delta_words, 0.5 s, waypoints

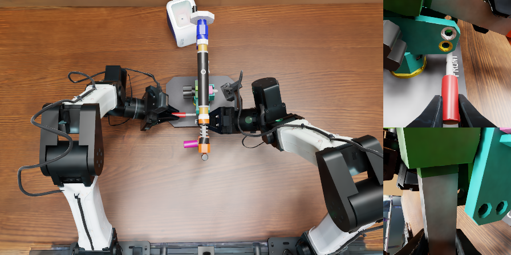R 34 808 279, -91 41 8, 42 87 27, 24. L -47 849 316, 92 39 -1, 1 -5 -100, 14. Camera 896, 0 95 31, 100 0 0

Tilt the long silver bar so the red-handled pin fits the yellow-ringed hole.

R right 0 tipaway 0 close 24 L up 16 away 4 tipaway 3 close 14
